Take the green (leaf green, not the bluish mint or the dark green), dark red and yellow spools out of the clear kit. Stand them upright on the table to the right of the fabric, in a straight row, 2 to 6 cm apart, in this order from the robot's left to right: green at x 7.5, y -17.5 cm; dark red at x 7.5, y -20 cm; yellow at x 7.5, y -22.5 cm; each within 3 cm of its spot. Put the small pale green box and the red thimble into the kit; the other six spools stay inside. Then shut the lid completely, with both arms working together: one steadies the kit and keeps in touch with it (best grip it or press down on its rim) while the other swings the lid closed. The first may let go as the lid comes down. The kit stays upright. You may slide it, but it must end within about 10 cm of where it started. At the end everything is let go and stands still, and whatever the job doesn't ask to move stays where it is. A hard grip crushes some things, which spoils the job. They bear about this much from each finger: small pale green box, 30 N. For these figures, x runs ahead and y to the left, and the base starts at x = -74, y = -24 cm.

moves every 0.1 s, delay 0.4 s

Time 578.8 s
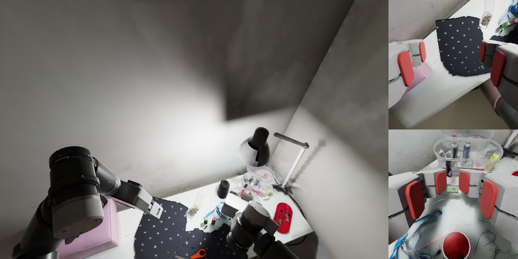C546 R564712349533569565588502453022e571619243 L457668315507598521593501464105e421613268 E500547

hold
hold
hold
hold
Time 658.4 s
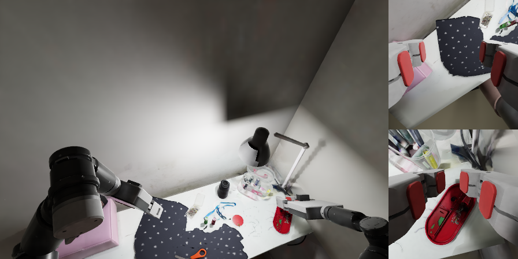C546 R606716342491585552600507505030e577625241 L457668315507598521593501464104e421613268 E500547

hold
hold
hold
hold
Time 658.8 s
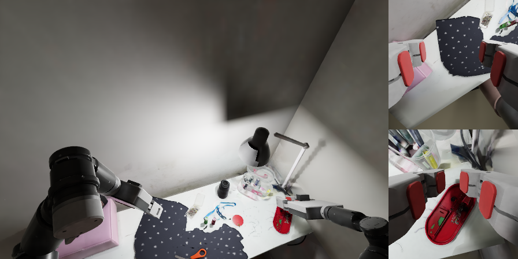C546 R606716342491585552600507505030e577625241 L457668315507598521593501464105e421613268 E500547

hold
hold
hold
hold
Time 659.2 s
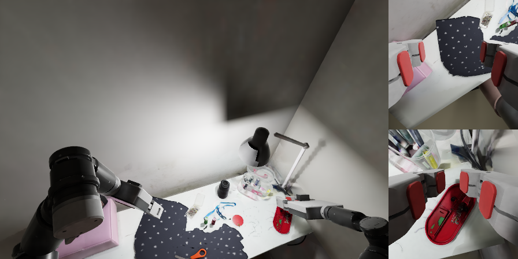C546 R606716342491585552600507505030e577625241 L457668315507598521593501464105e421613268 E500547

hold
hold
hold
hold
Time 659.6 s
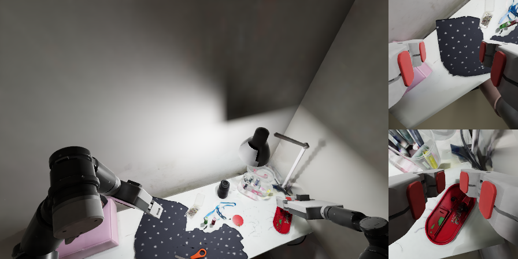C546 R606716342491585552600507505030e577625241 L457668315507598521593501464104e421613268 E500547

hold
hold
hold
hold
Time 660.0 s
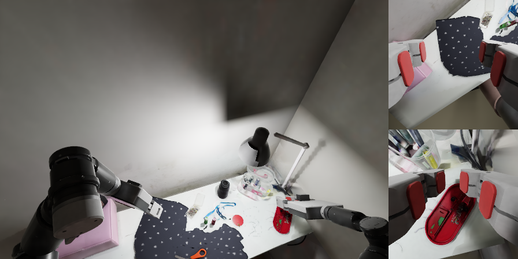C546 R606716342491585552600507505030e577625241 L457668315507598521593501464105e421613268 E500547

hold
hold
hold
hold
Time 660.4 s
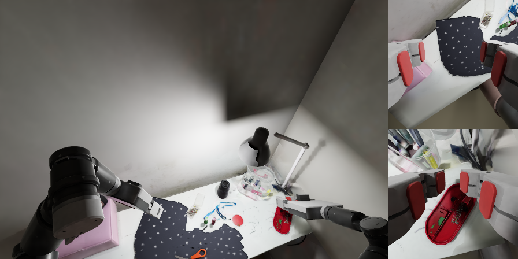C546 R606716342491585552600507505030e577625241 L457668315507598521593501464105e421613268 E500547

hold
hold
hold
hold
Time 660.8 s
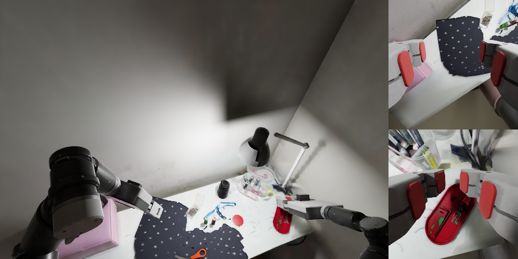C546 R606716342491585552600507505030e577625241 L457668315507598521593501464104e421613268 E500547

hold
hold
hold
hold
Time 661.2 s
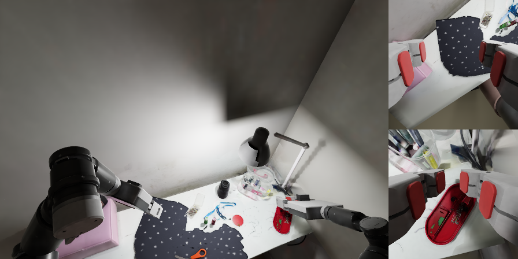C546 R606716342491585552600507505030e577625241 L457668315507598521593501464105e421613268 E500547

hold
hold
hold
hold
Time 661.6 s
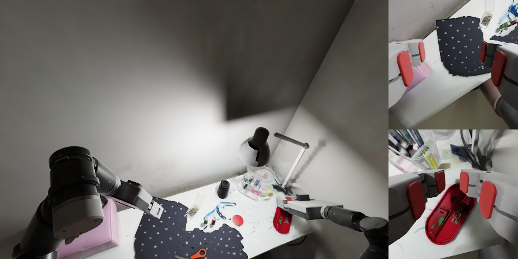C546 R606716342491585552600507505030e577625241 L457668315507598521593501464105e421613268 E500547

hold
hold
hold
hold
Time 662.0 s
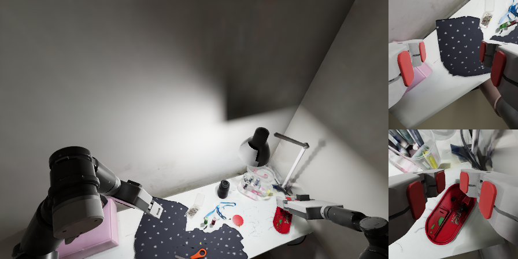C546 R606716342491585552600507505030e577625241 L457668315507598521593501464104e421613268 E500547

hold
hold
hold
hold
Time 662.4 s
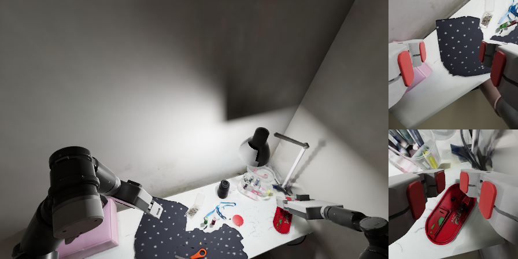C546 R606716342491585552600507505030e577625241 L457668315507598521593501464105e421613268 E500547

hold
hold
hold
hold
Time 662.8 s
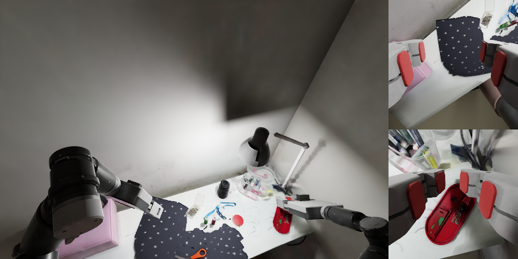C546 R606716342491585552600507505030e577625241 L457668315507598521593501464105e421613268 E500547

hold
hold
hold
hold
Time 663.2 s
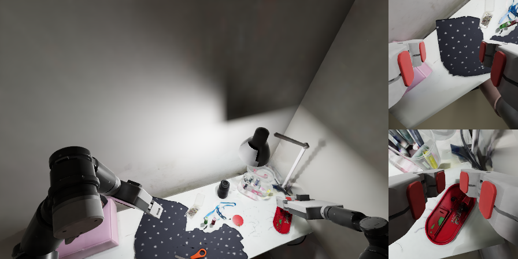C546 R606716342491585552600507505030e577625241 L457668315507598521593501464104e421613268 E500547

hold
hold
hold
hold
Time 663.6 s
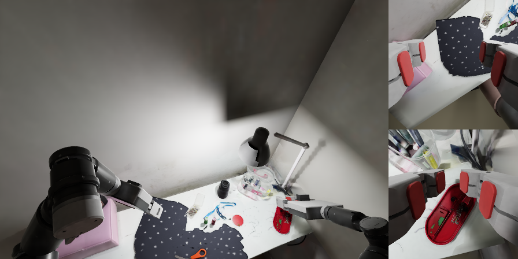C546 R606716342491585552600507505030e577625241 L457668315507598521593501464105e421613268 E500547

hold
hold
hold
hold
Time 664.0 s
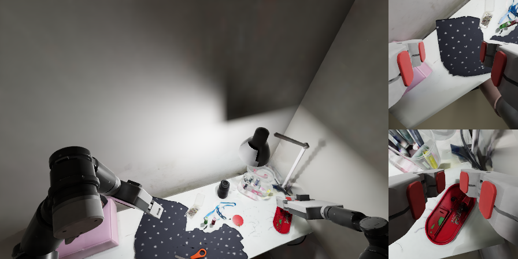C546 R606716342491585552600507505030e577625241 L457668315507598521593501464105e421613268 E500547

hold
hold
hold
hold
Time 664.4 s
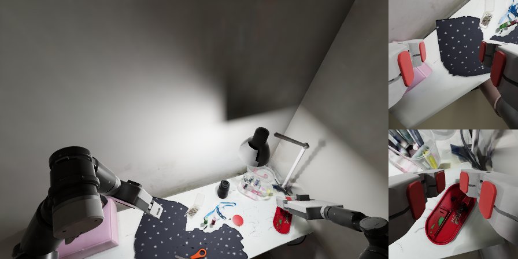C546 R606716342491585552600507505030e577625241 L457668315507598521593501464105e421613268 E500547

hold
hold
hold
hold
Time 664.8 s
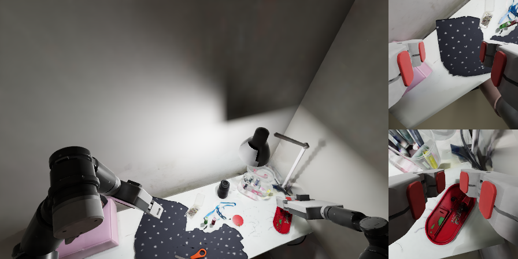C546 R606716342491585552600507505030e577625241 L457668315507598521593501464106e421613268 E500547

hold
hold
hold
hold
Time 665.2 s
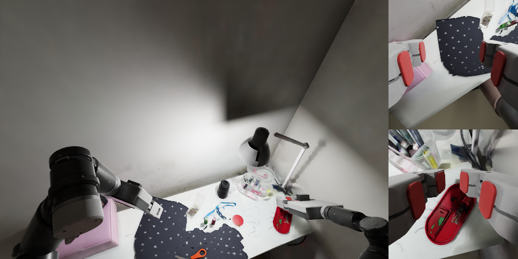C546 R606716342491585552600507505030e577625241 L457668315507598521593501464104e421613268 E500547

hold
hold
hold
hold
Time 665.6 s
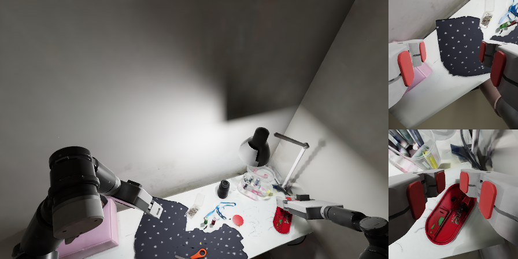C546 R606716342491585552600507505030e577625241 L457668315507598521593501464105e421613268 E500547

hold
hold
hold
hold
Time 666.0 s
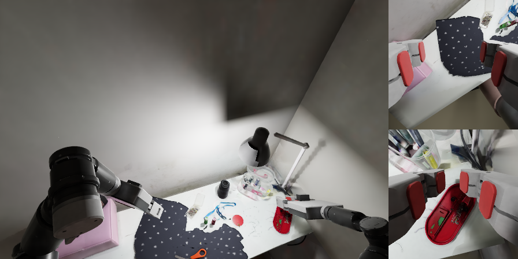C546 R606716342491585552600507505030e577625241 L457668315507598521593501464105e421613268 E500547

hold
hold
hold
hold
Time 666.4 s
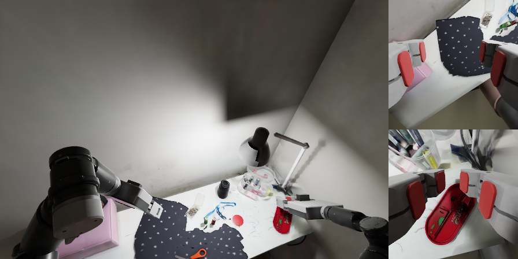C546 R606716342491585552600507505030e577625241 L457668315507598521593501464104e421613268 E500547

hold
hold
hold
hold
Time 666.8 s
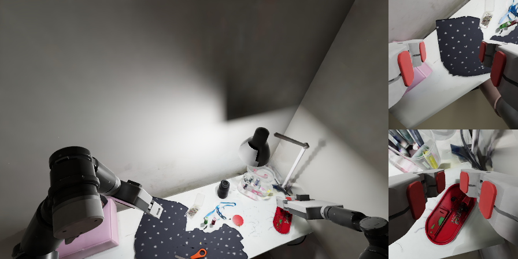C546 R606716342491585552600507505030e577625241 L457668315507598521593501464105e421613268 E500547

hold
hold
hold
hold
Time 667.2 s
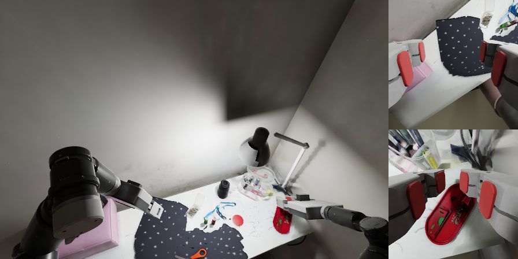C546 R606716342491585552600507505030e577625241 L457668315507598521593501464105e421613268 E500547

hold
hold
hold
hold
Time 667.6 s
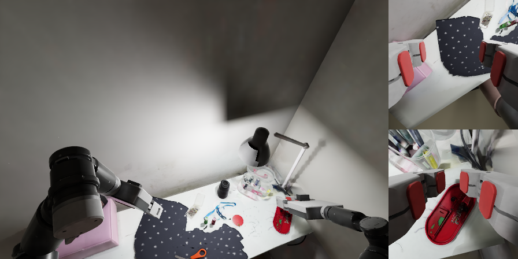C546 R606716342491585552600507505030e577625241 L457668315507598521593501464105e421613268 E500547

hold
hold
hold
hold
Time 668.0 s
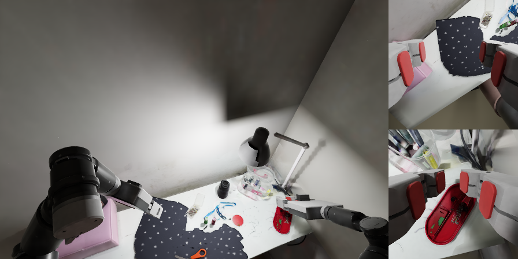C546 R606716342491585552600507505030e577625241 L457668315507598521593501464105e421613268 E500547

hold
hold
hold
hold
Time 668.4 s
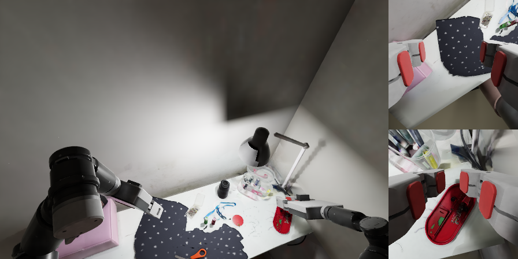C546 R606716342491585552600507505030e577625241 L457668315507598521593501464105e421613268 E500547

hold
hold
hold
hold
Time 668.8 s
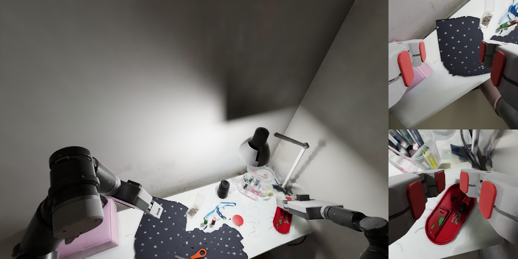C546 R606716342491585552600507505030e577625241 L457668315507598521593501464104e421613268 E500547

hold
hold
hold
hold
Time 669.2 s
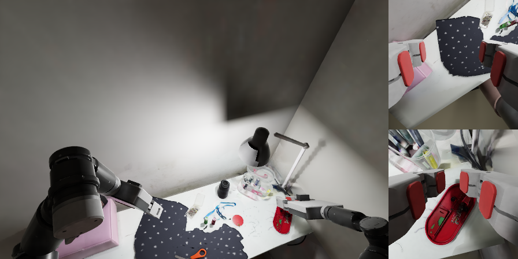C546 R606716342491585552600507505030e577625241 L457668315507598521593501464105e421613268 E500547

hold
hold
hold
hold
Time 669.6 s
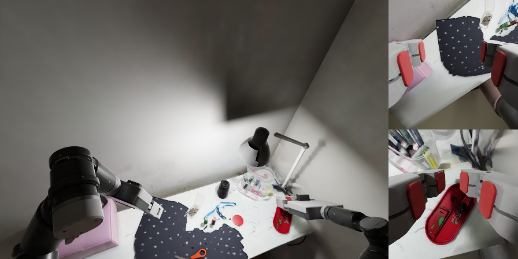C546 R606716342491585552600507505030e577625241 L457668315507598521593501464105e421613268 E500547

hold
hold
hold
hold
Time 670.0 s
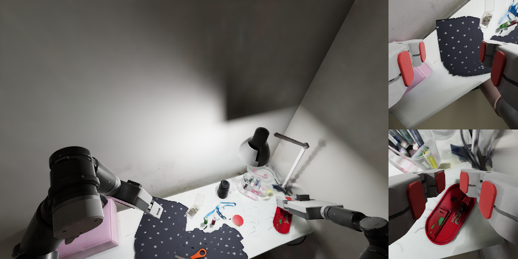C546 R606716342491585552600507505030e577625241 L457668315507598521593501464104e421613268 E500547

hold
hold
hold
hold
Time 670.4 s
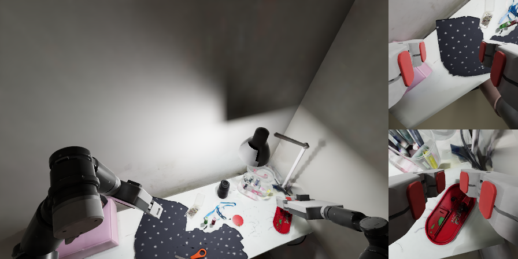C546 R606716342491585552600507505030e577625241 L457668315507598521593501464105e421613268 E500547

hold
hold
hold
hold
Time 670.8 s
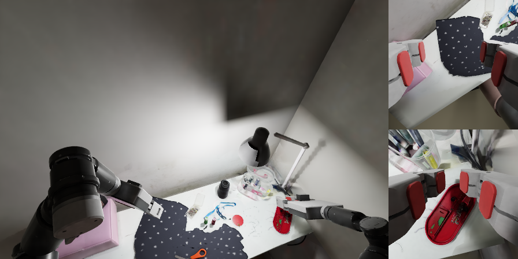C546 R606716342491585552600507505030e577625241 L457668315507598521593501464105e421613268 E500547

hold
R501500499501503500500
R502499499502505499500
R502500498502507499500
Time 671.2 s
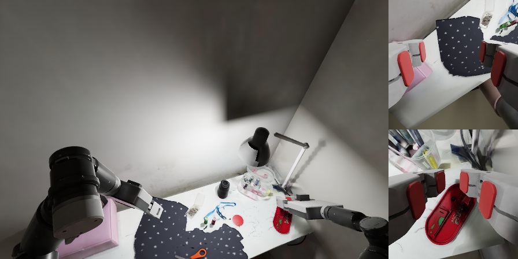C546 R606716342491585552600507505030e577625241 L457668315507598521593501464104e421613268 E500547

R504500498503510498500
R504500496505511498500
R503500495506512498500e485493472
R503501494507512497500e490494467
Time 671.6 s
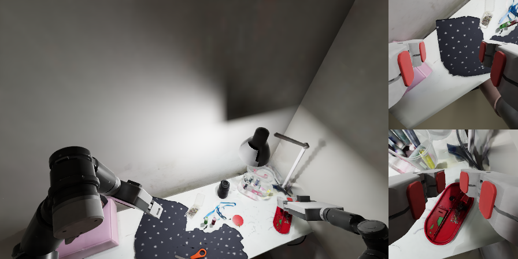C546 R608716342495585553600506499030e574624239 L457668315507598521593501464104e421613268 E500547

R502501494508510496500
R501501494508509497500
R500501494508508497500
R500502496505505498500
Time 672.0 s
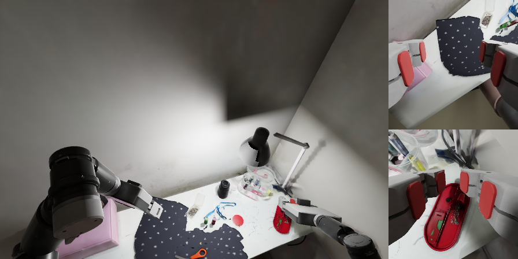C546 R611715341509579560598503481030e567621230 L456668315507598521593501464105e421613268 E500547

R499502496505504498500e522504478
R502500497509506496500
R499501498505502497500
R499502496505502497500
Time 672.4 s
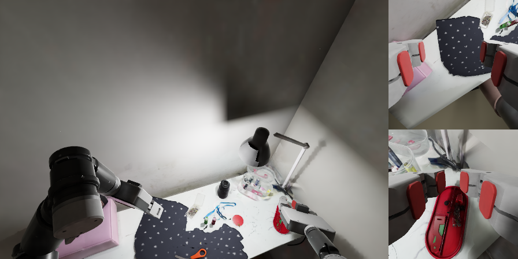C546 R612715340522571568595502468030e566619218 L457668315507598521593501464105e421613268 E500547

R502499497509505495500
R497503497505501496500
R498501499505501497500
R501500498507503497500
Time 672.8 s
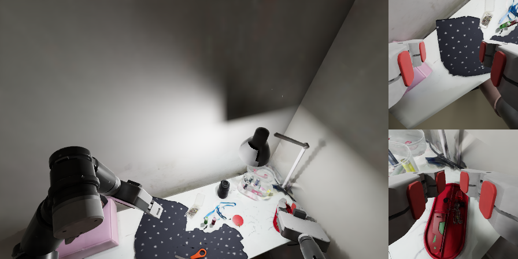C546 R613715339529562572592501462030e577621211 L457668315507598521593501464104e421613268 E500547

R499501498507502496500
R499501499507502496500
R499501499506501496500
R500501498506501496500
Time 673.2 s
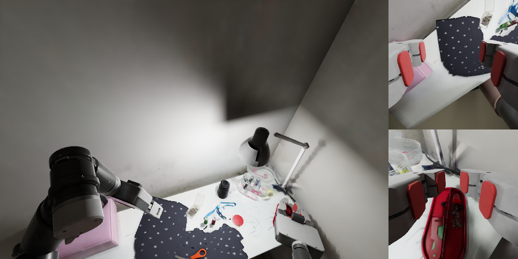C546 R613715338537552577590501456030e585623212 L457668315507598521593501464105e421613268 E500547

R499501499504501498500
R498501500504501498500
R500499499507501496500
R499502498507501496500
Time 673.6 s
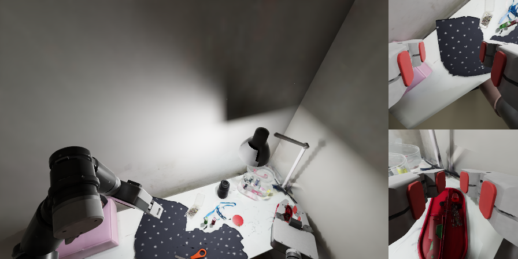C546 R614715336542542581589500454030e586624220 L457668315507598521593501464105e421613268 E500547

R497501500507501496500
R499504498507501495500
R500504498506501496500
R500505498505502497500 L501496500
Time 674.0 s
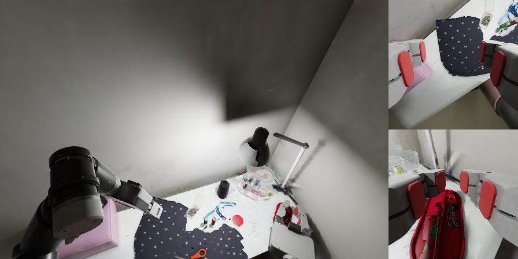C546 R614714336545532583588500453030e585626233 L457668314507598520593501464105e422614268 E500547

R500504498504501498500 L500494500
R500504499 L500493499
R500502500 L499491499
R500500500 L499490499
